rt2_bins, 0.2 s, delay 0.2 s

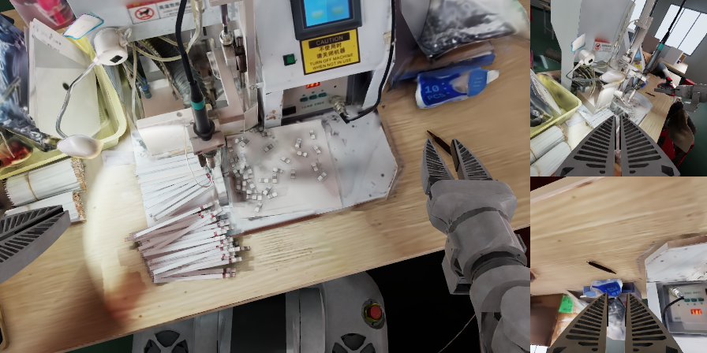R 592 -269 60, 84 -1 -55, 1 100 0, 30. L 449 234 179, 60 -67 -44, -57 -74 35, 6. Camera 285 -12 798, 33 0 -94, 1 -100 0

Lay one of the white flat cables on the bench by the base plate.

0 128 128 128 128 128 128 188 129 127 123 147 122 106 239
